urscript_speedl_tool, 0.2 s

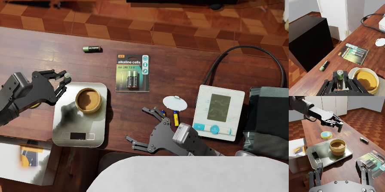R -14 767 123, -86 19 48, 49 0 87, 72. L -196 765 241, 74 33 58, 59 10 -80, 14. Camera 878, 0 97 25, 100 0 0

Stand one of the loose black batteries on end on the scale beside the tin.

speedl(in_tool([0.000, 0.000, 0.000, 0.00, 0.00, 0.00]), a=5) # right
rq_move(0) # right
speedl(in_tool([-0.074, 0.058, -0.110, 0.32, 0.99, -0.32]), a=5) # left
rq_move(255) # left
